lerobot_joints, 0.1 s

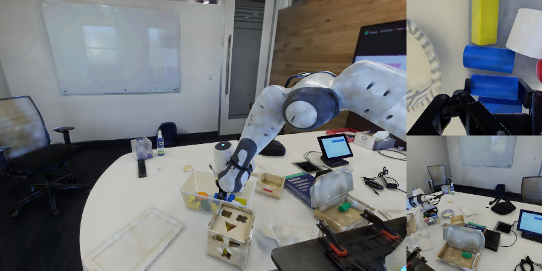R joints 41 64 -16 -95 -2 163 -19, 609 258 24, 21 -16 -96, -78 57 -26, 64. Camera -148 615 679, 89 -28 -36, -30 -96 2
{"j1.pos": 40.6, "j2.pos": 64.3, "j3.pos": -15.7, "j4.pos": -94.9, "j5.pos": -1.6, "j6.pos": 163.4, "j7.pos": -19.2, "grip.pos": 72}

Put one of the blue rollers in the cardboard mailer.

{"j1.pos": 41.1, "j2.pos": 63.1, "j3.pos": -15.9, "j4.pos": -96.0, "j5.pos": -1.6, "j6.pos": 163.1, "j7.pos": -19.1, "grip.pos": 27}
